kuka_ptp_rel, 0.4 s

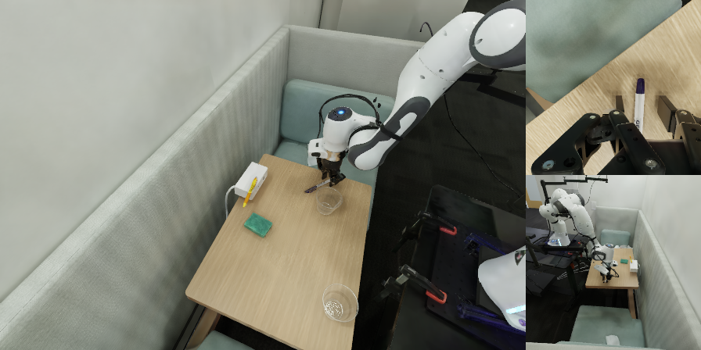R joints -39 56 13 -107 -54 155 -47, 502 -234 14, -8 -15 -98, -90 43 1, 41. Camera 393 496 787, 33 -58 -75, -84 -54 5

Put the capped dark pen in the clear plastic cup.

PTP_REL {A1 0.05, A2 0.22, A3 -0.03, A4 0.18, A5 0.01, A6 0.03, A7 0.01}
GRIP(2.0)
